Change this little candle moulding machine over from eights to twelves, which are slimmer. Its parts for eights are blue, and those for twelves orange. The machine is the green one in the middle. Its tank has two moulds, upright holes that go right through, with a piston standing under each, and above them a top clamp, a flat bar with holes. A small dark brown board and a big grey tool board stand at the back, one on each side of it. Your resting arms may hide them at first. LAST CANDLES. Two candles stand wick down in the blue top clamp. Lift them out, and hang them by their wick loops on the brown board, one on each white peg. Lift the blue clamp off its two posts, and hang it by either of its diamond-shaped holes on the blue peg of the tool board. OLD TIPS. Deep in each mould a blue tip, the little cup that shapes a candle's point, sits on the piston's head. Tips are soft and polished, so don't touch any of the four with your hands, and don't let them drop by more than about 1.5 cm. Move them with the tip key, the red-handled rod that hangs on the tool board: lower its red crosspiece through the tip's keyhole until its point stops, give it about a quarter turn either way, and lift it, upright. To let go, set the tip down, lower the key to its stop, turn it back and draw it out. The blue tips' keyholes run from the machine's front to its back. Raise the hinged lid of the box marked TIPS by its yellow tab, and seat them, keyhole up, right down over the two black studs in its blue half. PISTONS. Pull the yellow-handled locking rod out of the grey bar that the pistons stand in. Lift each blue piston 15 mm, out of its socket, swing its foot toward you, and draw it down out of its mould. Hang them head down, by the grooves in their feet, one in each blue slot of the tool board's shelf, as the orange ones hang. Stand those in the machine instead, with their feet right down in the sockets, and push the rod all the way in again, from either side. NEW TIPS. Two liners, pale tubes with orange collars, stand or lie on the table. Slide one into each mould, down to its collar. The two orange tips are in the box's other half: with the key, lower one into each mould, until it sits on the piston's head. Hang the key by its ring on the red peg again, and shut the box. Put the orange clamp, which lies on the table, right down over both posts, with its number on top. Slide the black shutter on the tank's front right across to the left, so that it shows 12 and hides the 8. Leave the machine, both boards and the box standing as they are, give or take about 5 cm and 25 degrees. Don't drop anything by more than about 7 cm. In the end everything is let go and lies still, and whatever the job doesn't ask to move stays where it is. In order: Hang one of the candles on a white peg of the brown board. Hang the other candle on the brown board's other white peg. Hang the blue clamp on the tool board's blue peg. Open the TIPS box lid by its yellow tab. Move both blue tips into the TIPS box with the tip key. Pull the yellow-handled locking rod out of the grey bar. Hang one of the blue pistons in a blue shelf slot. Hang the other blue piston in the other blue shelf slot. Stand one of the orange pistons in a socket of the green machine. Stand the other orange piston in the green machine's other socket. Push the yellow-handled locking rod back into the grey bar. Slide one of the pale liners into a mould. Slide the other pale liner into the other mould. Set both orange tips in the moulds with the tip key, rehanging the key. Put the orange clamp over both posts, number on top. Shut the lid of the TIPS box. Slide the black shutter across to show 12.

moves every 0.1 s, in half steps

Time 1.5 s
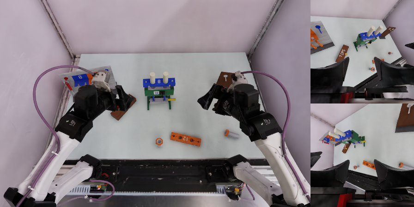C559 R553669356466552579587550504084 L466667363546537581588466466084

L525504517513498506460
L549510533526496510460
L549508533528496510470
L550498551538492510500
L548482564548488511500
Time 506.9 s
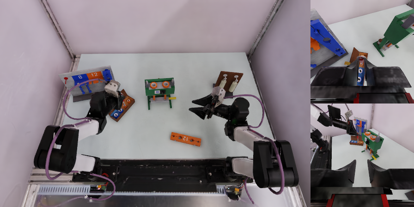C559 R540689364408500540540500592039 L456708390539530587591499459014

L504502499499510504490
L504502499496508503490
hold
hold
hold
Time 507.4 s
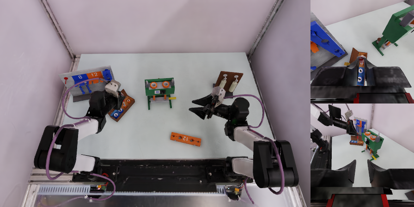C559 R540689364408500540540500592039 L457708390543531585589500455014

hold
hold
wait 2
L498502500
hold
L498504500
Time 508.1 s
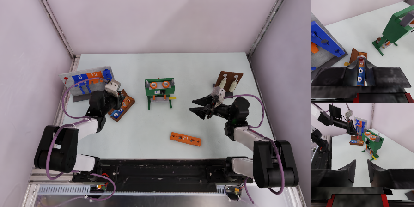C559 R540689364408500540540500592039 L457708390543531585589500454014

L496504501
L496504501
L496504501
L498504500502500500490
L498504500502504500490
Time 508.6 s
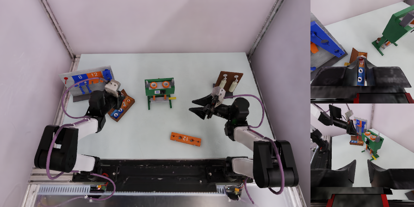C559 R540689364408500540540500592039 L457708390544531584589500454014

L498504500500506500490
L498504498500508502490
L500504498500508502490
L502504498501510504490
L502504498501510504490
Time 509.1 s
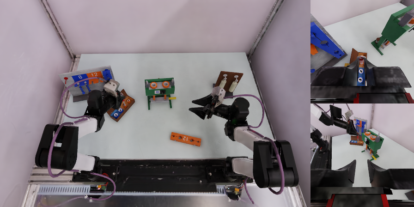C559 R540689364408500540540500592039 L457708390548530583587499451014

L502504498501512504490
L502504498501512504490
L502504498499512504490
L502504498499512504490
L501504496499512504490
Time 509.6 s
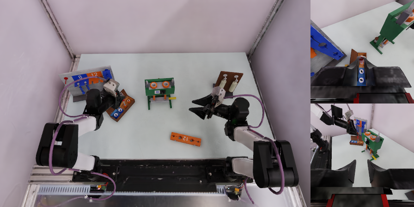C559 R540689364408500540540500592039 L457708390552530580584499446014

L501504496501510504490
L501504496501510504490
L501504496501510504490
L500504498498512502490
L502504498498512502490
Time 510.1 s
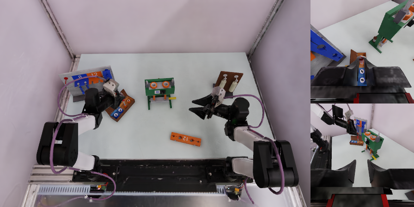C559 R540689364408500540540500592039 L457708390557530577581499441014

L502504498498512502490
L501504496501512504490
L501504496501512504490
L501504496501512504490
L501504496501510504490
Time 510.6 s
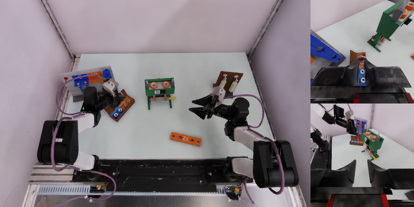C559 R540689364408500540540500592039 L457708390561530573577499436014

L501504496501510504490
L501504496501510504490
L501504496498512502490
L501504496498512502490
L501504496498512502490
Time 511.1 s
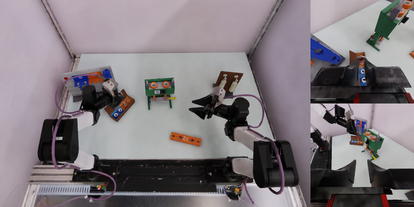C559 R540689364408500540540500592039 L457708390565530569573499432014

L501504496501512504490
L501504496501510504490
L501504496501510504490
L501504496500510502490
L499504496500510502490
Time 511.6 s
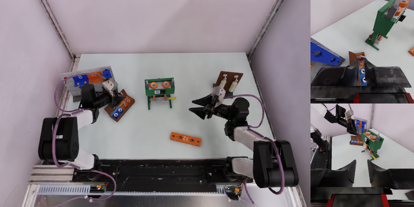C559 R540689364408500540540500592039 L457708390569530566569499428014

L499504496498508502490
L501504496499508504490
L501504496499506504490
L501504496500506502490
L499504496
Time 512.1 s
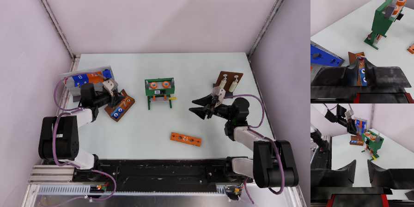C559 R540689364408500540540500592039 L458708390571530563566500425014

L500504498
L500504498
L498504498
L498504500
L498504500
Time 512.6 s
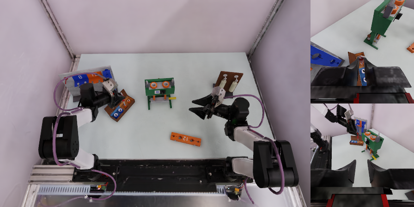C559 R540689364408500540540500592039 L458708390572530562565501424014

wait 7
L498504498
L498504498
L497504496
L497504496
L495504497
L495506495
L495506495
L497504494
L497504494498502500490
L499504496498506500490
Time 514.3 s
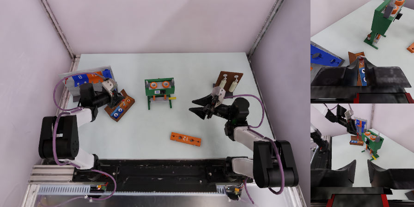C559 R540689364408500540540500592039 L457708390572530562565500424014

L499504496498508500490
L501504496498510500490
L504504497498512500490
L504504497498512502490
L504504497500512502490
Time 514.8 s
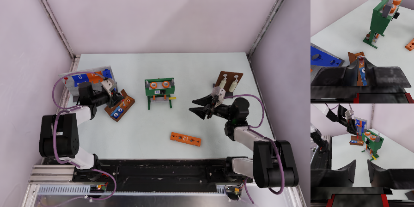C559 R540689364408500540540500592039 L457708390575530559562500421014

L503504495500512502490
L503504495500512502490
L504504497500512502490
L504504497498512500490
L504504497500512500490
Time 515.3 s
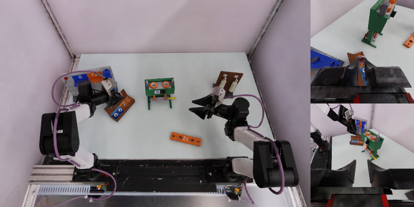C559 R540689364408500540540500592039 L457708389578530554557500418014

L504504497500512500490
L503504495500512502490
L504504497500512502490
L504504497500512502490
L504504497500512502490
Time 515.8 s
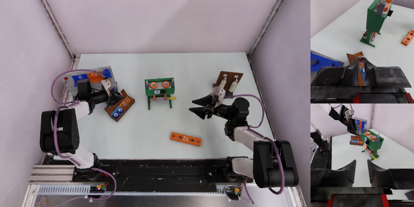C559 R540689364408500540540500592039 L457708389582530549551500414014

L503504495500512502490
L503504495500512502490
L504504497500510502490
L504504497498510500490
L504504497498510500490
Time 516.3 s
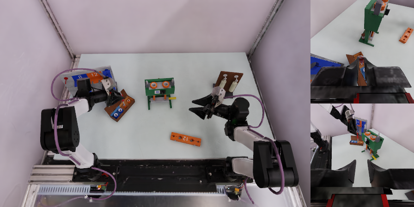C559 R540689364408500540540500592039 L457708389584530544546500411014

L504504497498512500490
L503504495500512500490
L503504495500512500490
L503504495500512502490
L503504495500512502490
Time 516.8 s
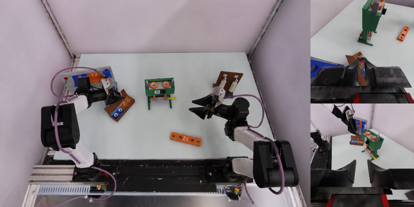C559 R540689364408500540540500592039 L457708389587530539541500409014

L503504495500512502490
L503504495500510500490
L504504497500510500490
L504504497500510500490
L504502497498510500490
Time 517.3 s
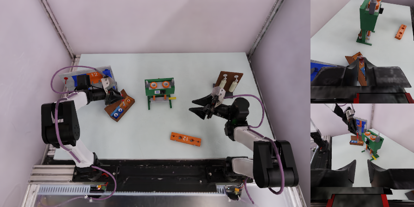C559 R540689364408500540540500592039 L457708389589530534536500407014

L504504497500510502490
L503504495500510502490
L503504495500508500490
L504504497500508500490
L504504497500506500490
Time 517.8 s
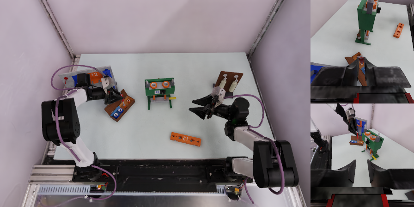C559 R540689364408500540540500592039 L457708389591530530531500405014

L504502497498506500490
L504504497
L502502500
L502502500
hold
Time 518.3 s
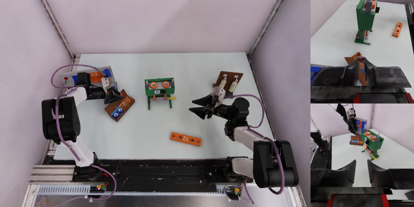C559 R540689364408500540540500592039 L457708389591530528529500404014

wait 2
L502500500
hold
L500498500
hold
L500496500
L502494500
L502492500
L500492500
L500490500
L500490500
L500488500
L500486500
L500484500
L500482500
L500478500
L500474502
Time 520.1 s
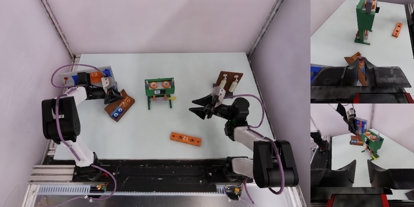C559 R540689364408500540540500592039 L457708389591530528529499404014

L502470502
L500468502
L503462504
L503456504506500501490
L503448504508500501490
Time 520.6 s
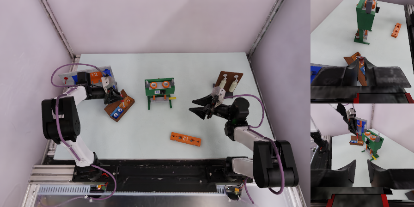C559 R540689364408500540540500592039 L457708388591532527530497405014

L503442506508500501490
L503428506510502499490
L503414506512502498490
L505416507516502498490
L505422507520502497490
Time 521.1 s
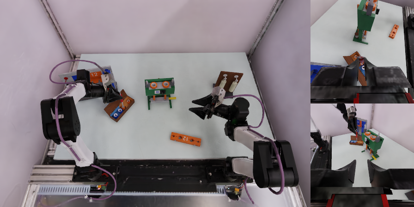C559 R540689364408500540540500592039 L457705387590535526530491405014

L505430507522502497490
L505434509524502496490
L506434511524504496490
L506434513523504494490
L508438511523504494490
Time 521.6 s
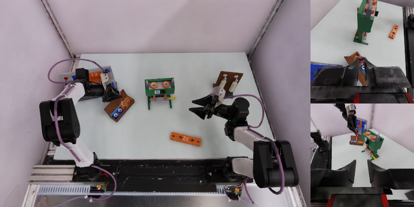C559 R540689364408500540540500592039 L456702388590535527531494405014

L507450509518504495490
L509470503511504494490
L509486503505504493490
L506498501
L504502499
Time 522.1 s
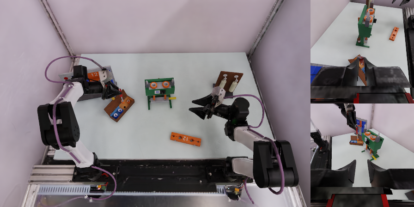C559 R540689364408500540540500592039 L457696389591531528529501404014

L502504500
L502508500
L500508502
L500508502
L500508500
L498508500
L498508500
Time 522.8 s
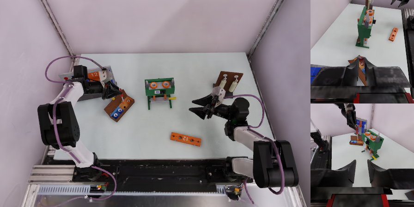C559 R540689364408500540540500592039 L458696389591530528529500404014

L500508500
L500504500
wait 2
L500482500
L502462502
L516436498
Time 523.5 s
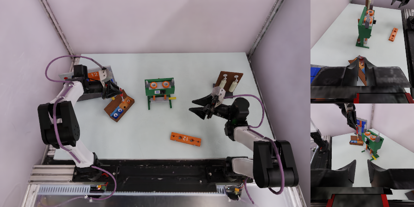C559 R540689364408500540540500592039 L458695389591530527529501404014

L527414490
L547400477
L558384469498494502490
L562378470498490502490
L563382476499486504490
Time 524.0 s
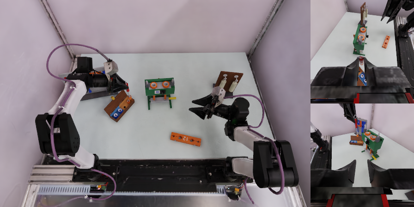C559 R540689364408500540540500592039 L468680385593528524525500403014

L559384487499484504490
L555390492497482505490
L558396497497482505490
L561400501499480504490
L564416509499480504490
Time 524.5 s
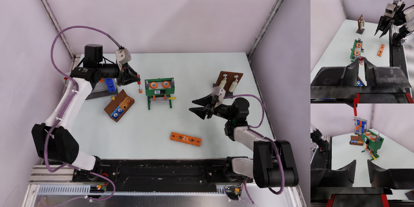C559 R540689364408500540540500592039 L483660382593529523524500403014

L563432519499480504490
L542456526499480504490
L545478544497478505490
L551494557497478505490
L542494552501480504490
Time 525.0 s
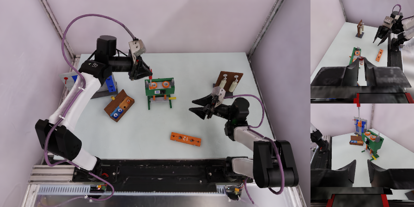C559 R540689364408500540540500592039 L498652383592531524526498403014

L549488557504482501490
L552484561506482501490
L541476557508484499490
L547482556508486499490
L540486551506484499490
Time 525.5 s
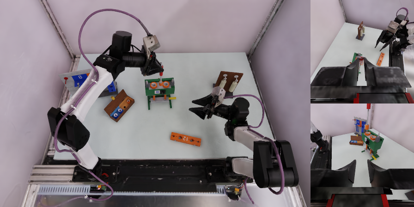C559 R540689364408500540540500592039 L508653389592532524527496404014

L538482553508484499490
L531492544510484499490
L518504538508484499490
L505502534508484499490
L499508531508486499490
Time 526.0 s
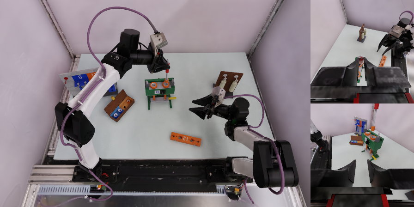C559 R540689364408500540540500592039 L514652392592531526528498404014

L496520527506486499490
L495528523504488501490
L495526521502488502490
L493514521504488499490
L493512521506488499490
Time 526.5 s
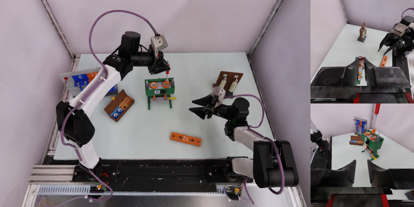C559 R540689364408500540540500592039 L515656393591531526528498404014

L493518519504488499490
L493516519504488499490
L492508517506488499490
L492500517506488499490
L492498517506488499490
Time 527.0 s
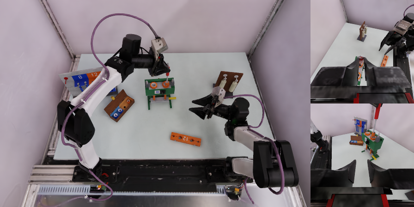C559 R540689364408500540540500592039 L515659393591531526528498404014

L490494516506488499490
L490496516506488499490
L490496516504488501490
L490496514504488501490
L491488509504490499490
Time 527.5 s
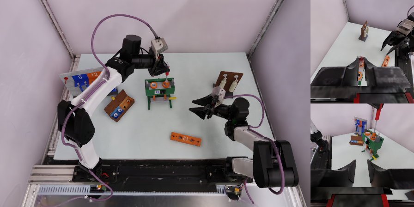C559 R540689364408500540540500592039 L514660395590532529531499405014

L495488505504494499490
L496488499
L497486496
L497486494
L499490496
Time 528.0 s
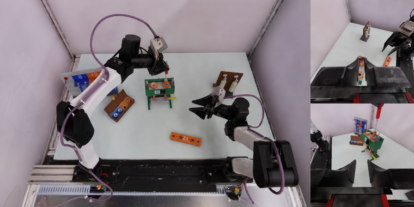C559 R540689364408500540540500592039 L514659395589531532534500406014

L500496498
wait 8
L502504498
L504506497
L503510495
L503512495
L503514495
L503516495
L503516495
L504516497
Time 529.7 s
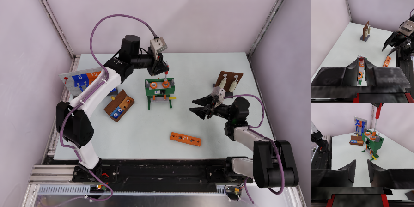C559 R540689364408500540540500592039 L513660395589531532534500406014

L504512497
L504510497
L504510497
L504510497
L503508495
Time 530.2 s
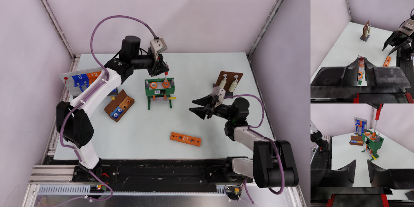C559 R540689364408500540540500592039 L513661395589532532534500406014

L503502495
L503498495
L502496498
L500496498
hold
